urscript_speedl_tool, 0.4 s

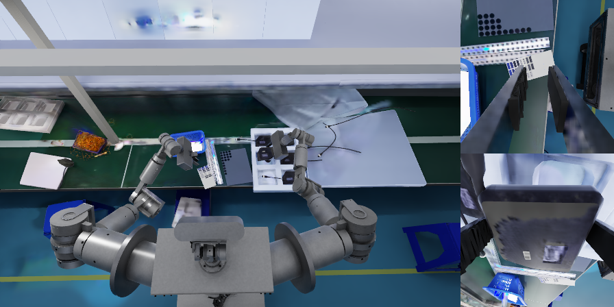R 275 1440 809, -35 93 10, 12 16 -98, 85. L -182 1297 662, 42 91 4, 11 0 -99, 18. Camera 1563, 1 87 49, 100 -1 0

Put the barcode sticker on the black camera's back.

speedl(in_tool([0.017, -0.001, 0.030, 0.00, 0.00, 0.00]), a=5) # right
rq_move(139) # right
speedl(in_tool([0.000, 0.000, 0.000, 0.00, 0.00, 0.00]), a=5) # left
rq_move(205) # left
